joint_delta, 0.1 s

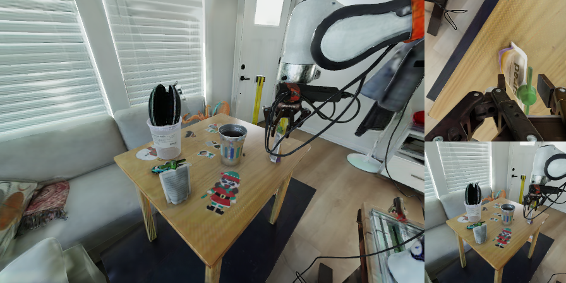R joints -12 -15 9 -127 1 112 61, 474 -21 107, 0 -1 -100, 90 44 -1, 42. Camera 386 510 377, 48 -70 -53, -82 -57 1

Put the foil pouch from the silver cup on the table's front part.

R501498499523502477494511
